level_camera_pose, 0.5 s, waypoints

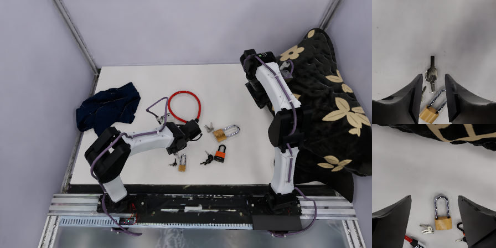R 280 784 566, 49 86 14, 30 -1 -96, 70. L -92 913 413, -26 83 49, 89 0 46, 32. Camera 965, -4 87 50, 100 4 0
R570696392549586514530499404070 L477728353474583549589500546032

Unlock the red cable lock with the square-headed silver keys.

R570696392549586514530499404071 L476728354473582550589501546032
